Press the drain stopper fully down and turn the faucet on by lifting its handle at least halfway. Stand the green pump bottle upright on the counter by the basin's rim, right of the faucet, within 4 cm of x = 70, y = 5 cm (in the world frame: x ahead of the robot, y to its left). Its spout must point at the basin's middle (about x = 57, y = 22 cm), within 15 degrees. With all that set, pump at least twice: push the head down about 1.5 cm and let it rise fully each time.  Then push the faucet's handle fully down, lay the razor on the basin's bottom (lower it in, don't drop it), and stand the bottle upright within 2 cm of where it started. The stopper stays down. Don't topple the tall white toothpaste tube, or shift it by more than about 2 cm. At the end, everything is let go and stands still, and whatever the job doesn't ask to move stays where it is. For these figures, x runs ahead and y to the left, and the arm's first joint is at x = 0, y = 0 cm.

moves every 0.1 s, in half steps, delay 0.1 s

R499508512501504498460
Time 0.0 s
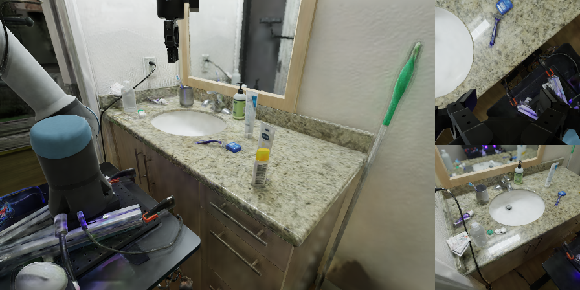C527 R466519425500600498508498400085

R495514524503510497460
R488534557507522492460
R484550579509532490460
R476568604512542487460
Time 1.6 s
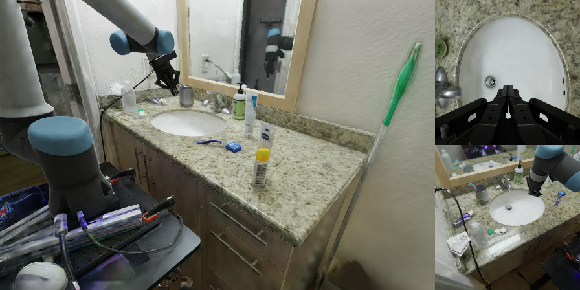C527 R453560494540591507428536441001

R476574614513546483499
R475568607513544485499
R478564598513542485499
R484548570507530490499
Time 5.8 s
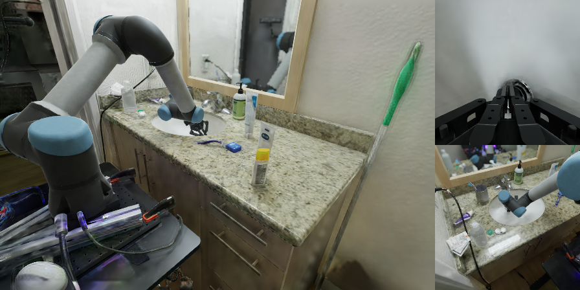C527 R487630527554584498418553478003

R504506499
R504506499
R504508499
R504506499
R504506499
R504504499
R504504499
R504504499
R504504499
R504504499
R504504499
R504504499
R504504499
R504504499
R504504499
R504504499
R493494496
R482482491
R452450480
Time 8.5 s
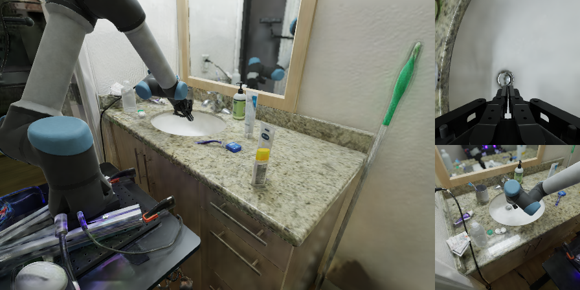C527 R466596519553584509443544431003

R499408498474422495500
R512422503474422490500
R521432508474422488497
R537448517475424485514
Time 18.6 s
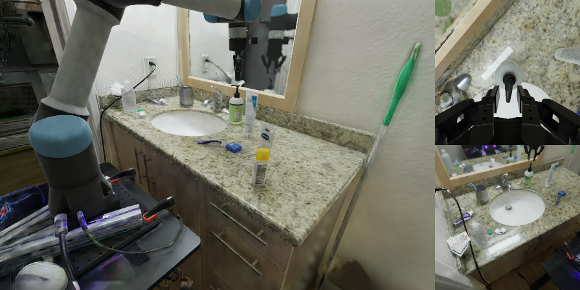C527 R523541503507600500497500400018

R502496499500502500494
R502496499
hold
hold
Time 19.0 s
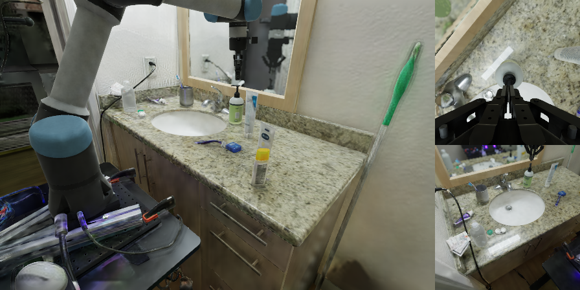C527 R523541503507600500497500400004

hold
R501512498
R501522498
R500532500
R502532501
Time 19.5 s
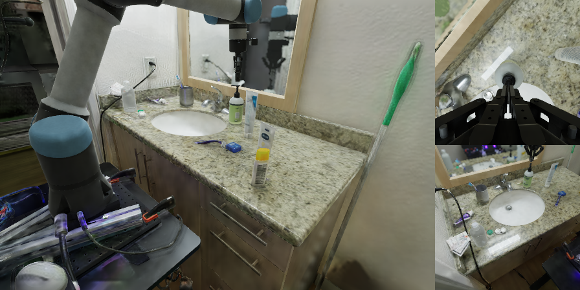C527 R523543503507600500497500400004

R500532500
R500530500
R498528499
R498530499
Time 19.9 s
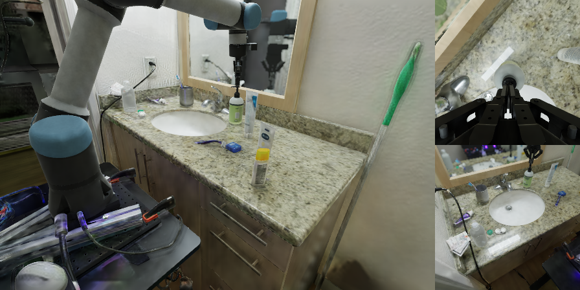C527 R523547503507600500497500400004

R498530499
R498530499
R498524499
R497520497
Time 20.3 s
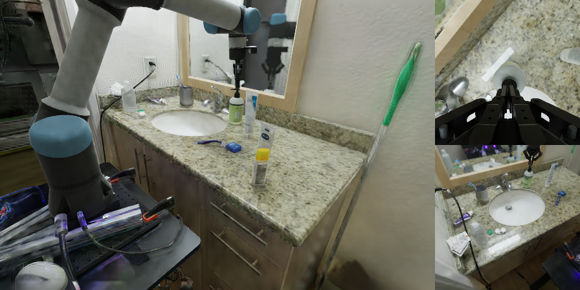C527 R524550503507600501497501400004

R497516497
R497518497
R497508497
R497498497
R497486497
R497474497
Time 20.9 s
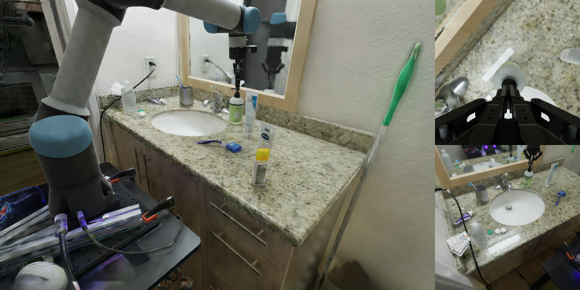C527 R524549503507600501497501400004

R497474497
R496474499
R498486499
R500490500
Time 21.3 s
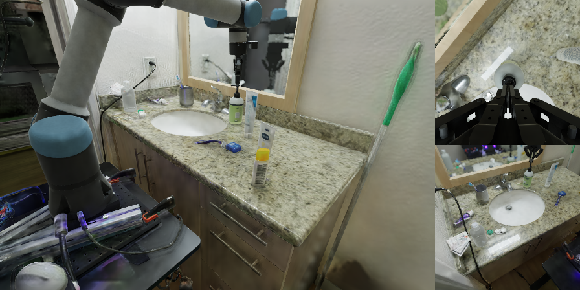C527 R523545503506600500497500400004

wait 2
R498506499
R498514499
R498522499
R500524500
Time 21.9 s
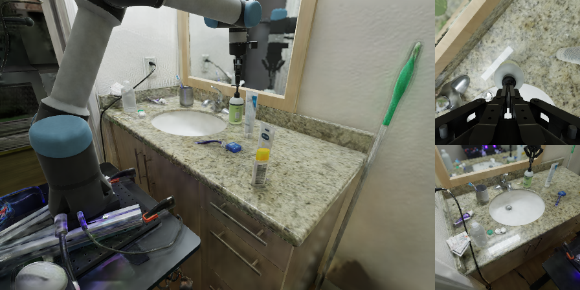C527 R523546503506600500497500400004

R500528500
R500530500
R498532499
R498532499
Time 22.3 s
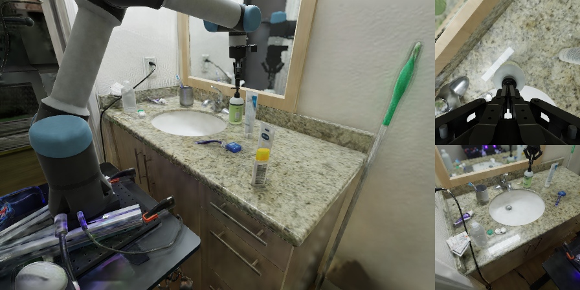C527 R524549503507600500497501400004

R499526498
R499518498
R497516497
R497518497
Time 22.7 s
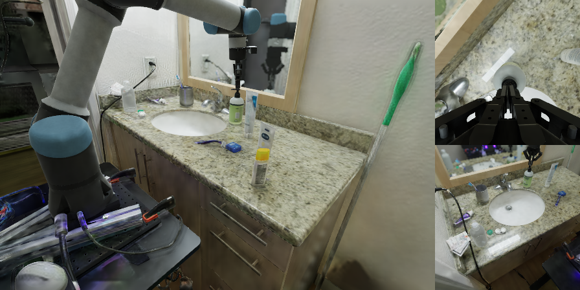C527 R524550503508600501497501400004

R497518497
R497518497
R497518497
R497518497
R495518496
R497518497
R497518497
R497518497
R495518496
R495518496
R497504497
R497492497
R497470497
R497458497
R484464527501500496496
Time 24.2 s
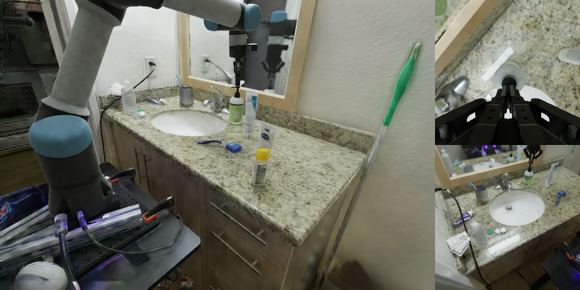C527 R524547503507600500497501400004

R473480557505500491514
R456508595508500486500
R451526613509500484500
R445540626511500482488
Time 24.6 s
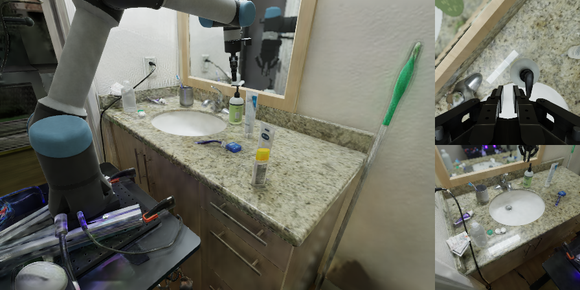C527 R519544514513599503497504400016

R446540624511500482486
R444538609508500486488
R444534594505500489500
R442528562
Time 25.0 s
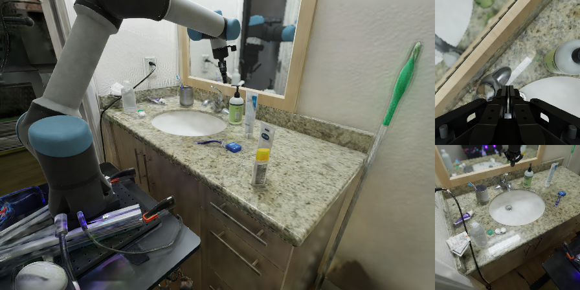C527 R509551535522597509497510401003

R442524542
R449518504
R455514483
R459516467
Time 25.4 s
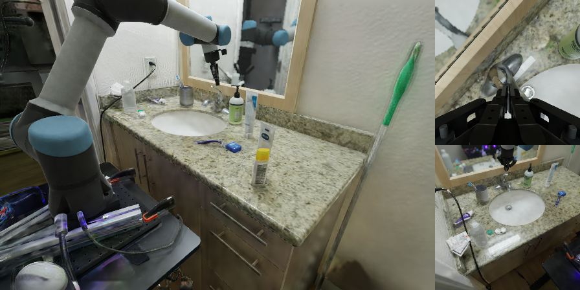C527 R500555540524597510497511401003

R461518470
R466520474
R469518477
R476514483
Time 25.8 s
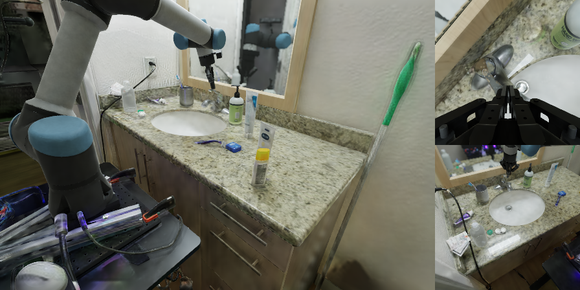C527 R494559535524597510497511401003

R481510488
R485506494
R487504494
R489506495
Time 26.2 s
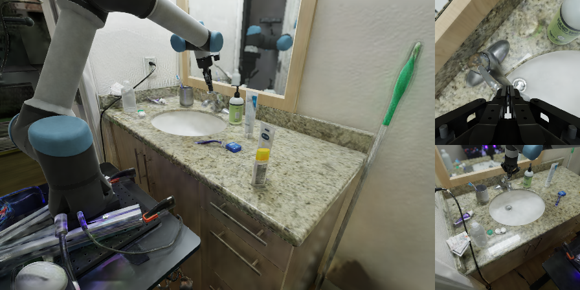C527 R492561533524597510497511401003

R487508494
R488506497
R488506497
R490506497
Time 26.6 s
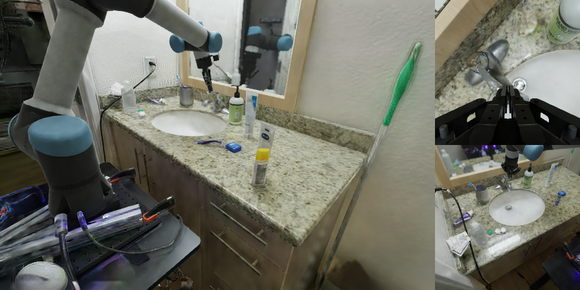C527 R491561532525596510497511401003

R492506498
R492506498
R492506498
R492506498
R492506498
R492506498
R494506498
R494506500
R494506500
R494506498
R494506498
R496506499
R496506501
R496506501
R496506499
R496506499
R496506499
R496506499
R496506499
R496506499
R493494490
R490482478
R489484437499502504537
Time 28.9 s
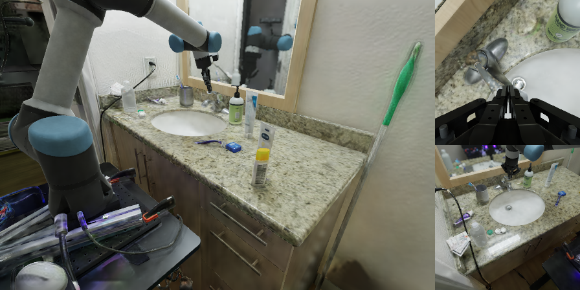C527 R490561531524596510497511401003

R493490402498504506537
R502510370497506510534
R510522363497506510521
R514534358499508510509
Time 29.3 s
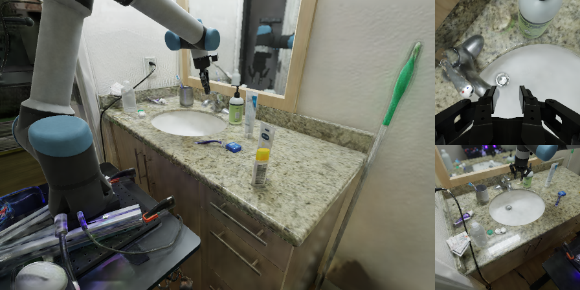C527 R489561513520598507495508401035

R513532360499508510500
R514532358499508510500
R516532359497508510500
R514534358497508510500
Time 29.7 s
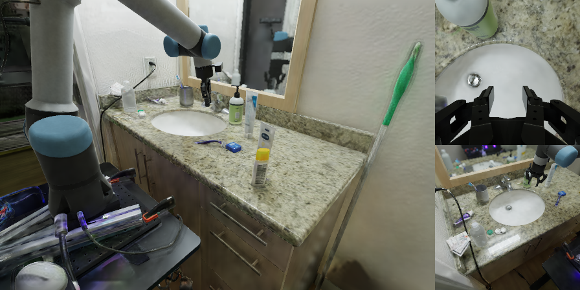C527 R491569488513599505489506401040

R514534358497508510500
R514534358497506510500
R516534359497506510500
R514532367498506508500
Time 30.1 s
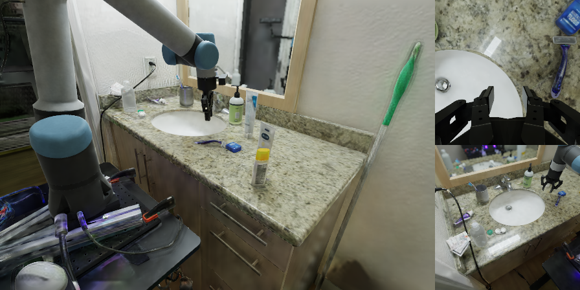C527 R492576462505600501485502401040

R514530373498508508500
R510520407498506506500
R510512436
R505502474
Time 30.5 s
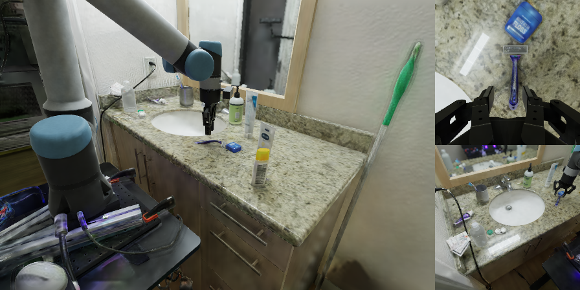C527 R494582441500600500481500402040

R506498487
R504496499
R504496499
R504496501
R504496499
R504496501
R502496501
hold
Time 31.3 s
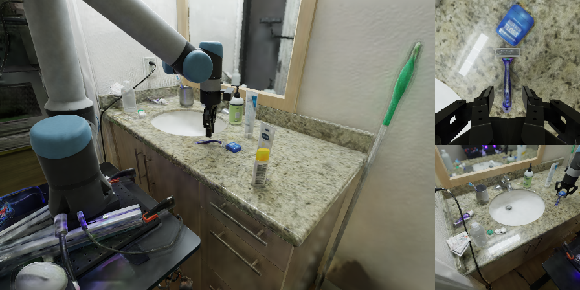C527 R494582439500600500481500402040

hold
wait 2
R502514501
R504526499500502500500
R506544500
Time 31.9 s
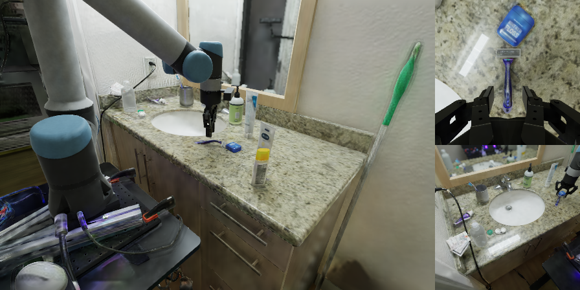C527 R495583439501600500481500402040

R506552500
R502546499
R501534498
R499518498
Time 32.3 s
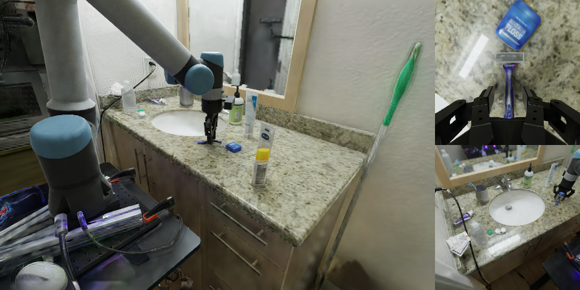C527 R496590439501600500480500402040

R499512498
R499506498
R499504498
R499504498
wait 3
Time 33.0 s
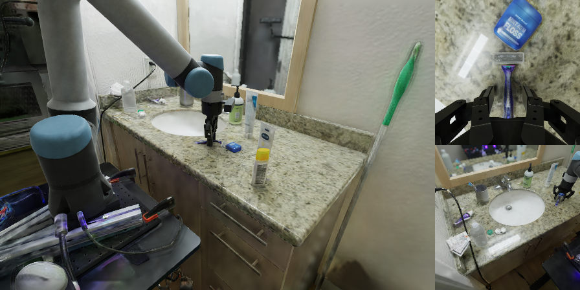C527 R496592439500600500480500402040

hold
R500500500500502500460
R500500500500502500460
R500500500500500500463
R500500500500500500479
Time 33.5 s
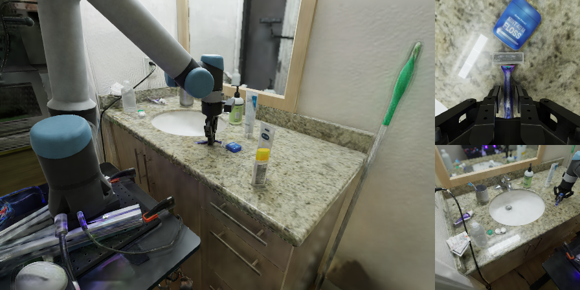C527 R496592439500600500479500402017

R497484503500500500488
R496468507500500500488
R487432530500502500488
R479410552
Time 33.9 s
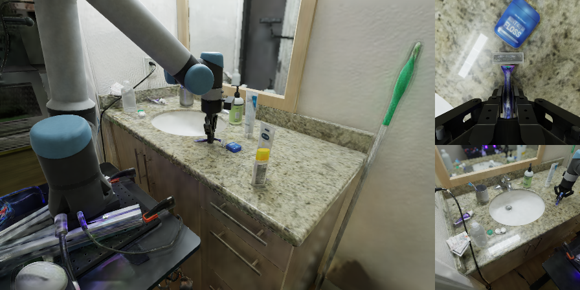C527 R495589439500600500479500402012

R459422592500508500490
R445454617501510498490
R433482637501514498490
R433490637502512499490
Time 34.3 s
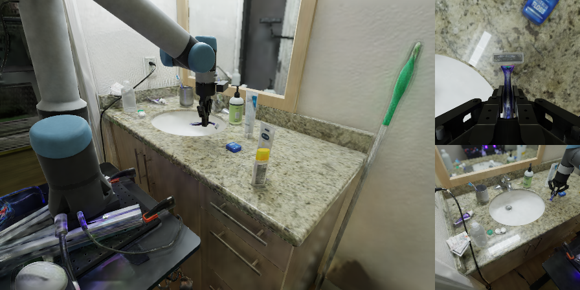C527 R487578456500600500474499403012

R433496639502512501490
R433496639500512500490
R433504637500514500490
R435512637500514500490
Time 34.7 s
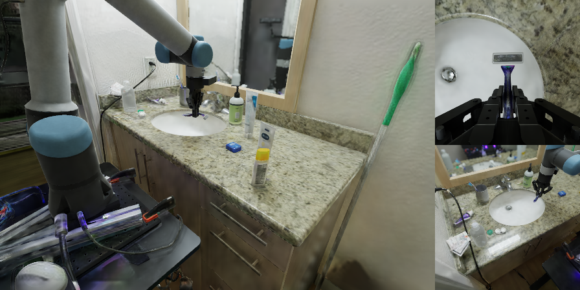C527 R475577480500600500466500406012

R446546624500512500490
R456574616500510500490
R476612583
R491628560
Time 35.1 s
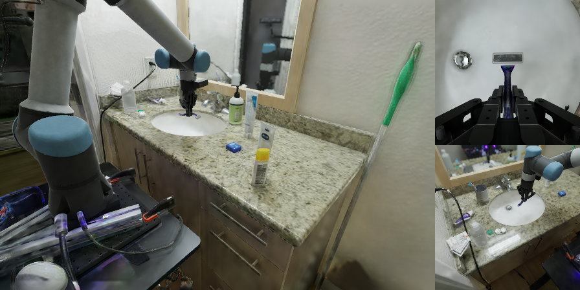C527 R466587501500600500459500409012

R505642535
R507646527
R507634519
R506618516
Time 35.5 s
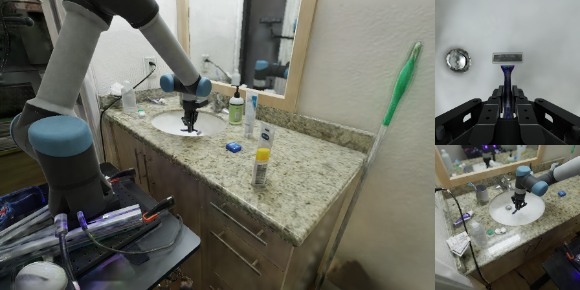C527 R467612508500600500459500409012

R503578511
R500550506
R499526504
R499522504
